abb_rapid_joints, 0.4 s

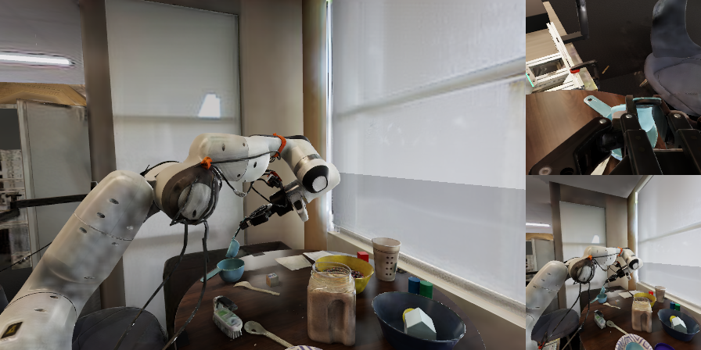R joints 0 35 11 -64 34 51 49, 477 219 189, -79 38 -48, 43 90 1, 22. Camera 163 -554 410, 45 89 -7, 89 -45 -2
MoveAbsJ [-0.3,34.6,11.1,-64.4,34.1,50.9,48.7], vmax, fine, tool0;
g_MoveTo 21.9;

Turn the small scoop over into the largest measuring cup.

MoveAbsJ [-2.0,43.8,11.5,-60.9,38.1,46.6,49.3], vmax, fine, tool0;
g_MoveTo 0.1;
